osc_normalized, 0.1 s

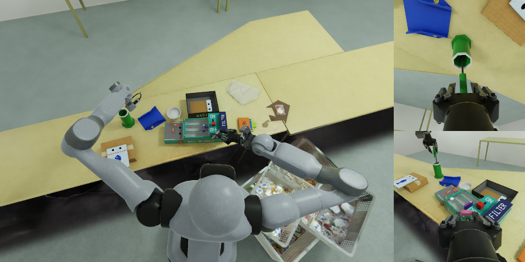R 449 -43 199, 48 65 -58, 80 -60 -1, 30. L 602 576 206, 33 47 -82, -82 57 -1, 42. Camera -95 41 1249, 46 3 -89, 6 -100 0

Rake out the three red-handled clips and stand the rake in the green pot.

[0.000, 0.000, 0.000, 0.000, 0.000, 0.000, 1.00, 0.000, 0.000, 0.000, 0.000, 0.000, 0.000, 0.01]
